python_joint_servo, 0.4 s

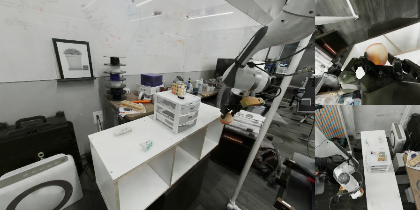R joints -2 33 -22 -124 40 163 -37, 526 -275 342, 17 -7 -98, 34 94 -1, 69. Camera 267 523 687, 70 -60 -38, -63 -77 6
arm.servo_j([-0.033, 0.578, -0.390, -2.164, 0.695, 2.847, -0.653])
arm.gripper.move(0.069)

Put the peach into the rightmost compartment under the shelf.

arm.servo_j([-0.038, 0.563, -0.393, -2.182, 0.677, 2.816, -0.635])
arm.gripper.move(0.028)
